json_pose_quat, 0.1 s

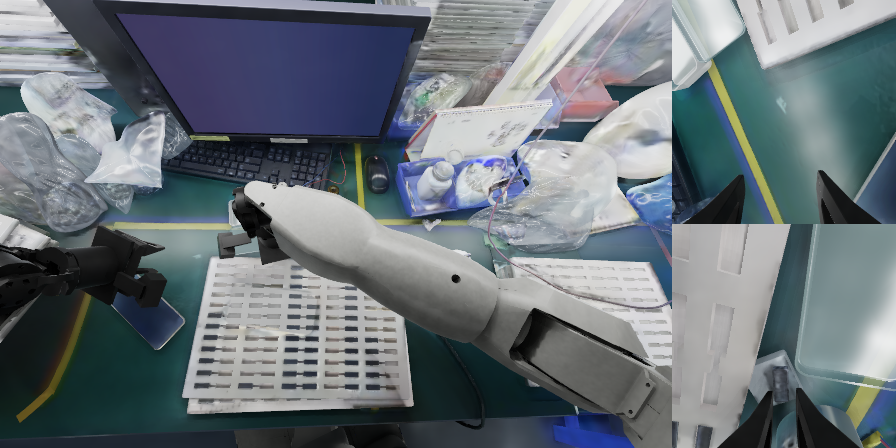R 464 -77 24, 1 -1 -100, 99 -11 2, 15. L 498 142 91, 24 -36 -90, -66 62 -42, 43. Base. Camera 264 -91 597, 34 -19 -92, -36 -93 6
{"right": {"position": [0.464, -0.077, 0.024], "rotation": [0.007, 0.744, 0.668, 0.004], "gripper": 0.015}, "left": {"position": [0.498, 0.142, 0.091], "rotation": [0.043, -0.375, 0.900, -0.216], "gripper": 0.043}, "base": [0.000, 0.000, 0.000]}

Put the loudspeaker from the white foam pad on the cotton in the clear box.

{"right": {"position": [0.459, -0.077, 0.021], "rotation": [0.001, 0.744, 0.668, 0.000], "gripper": 0.019}}
